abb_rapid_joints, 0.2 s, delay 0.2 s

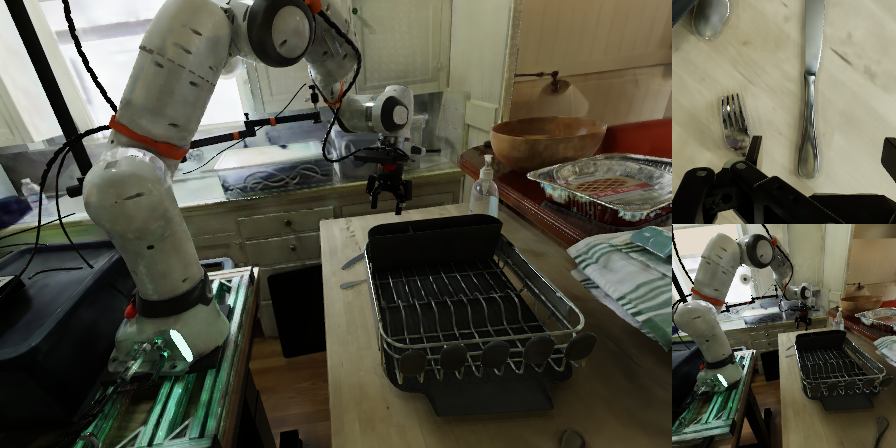R joints 19 37 19 -98 -16 116 8, 485 341 100, -21 -20 -96, -61 79 -3, 85. Camera 288 -539 519, 5 90 -44, 99 -10 -11
MoveAbsJ [19.1,36.7,19.4,-97.9,-16.1,115.9,8.1], vmax, fine, tool0;
g_MoveTo 84.5;

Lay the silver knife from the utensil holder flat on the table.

MoveAbsJ [17.6,34.1,20.6,-100.7,-14.2,114.5,6.8], vmax, fine, tool0;
g_MoveTo 84.4;
